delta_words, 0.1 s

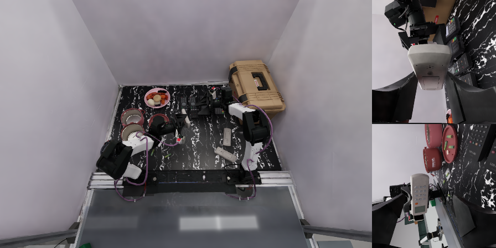R 76 796 577, -96 26 14, 26 96 -1, 85. L -10 781 488, 92 14 36, -8 98 -20, 49. Camera 952, 0 86 50, 100 0 0

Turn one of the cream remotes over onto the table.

R right 26 down 21 near 7 tipaway 5 ccw 2 tipright 13 open 1 L left 1 down 44 near 16 tipnear 6 tipleft 17 close 43
